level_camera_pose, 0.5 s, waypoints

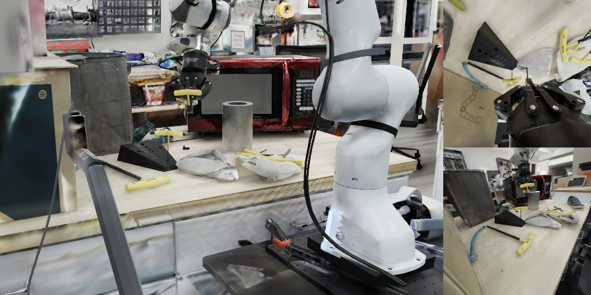R -93 248 1420, -8 89 -45, 98 0 -18, 3. Camera 415, 0 25 97, 100 0 0
R477562605492589455598500482003

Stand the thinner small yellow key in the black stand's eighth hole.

R469571601490572431599500486000
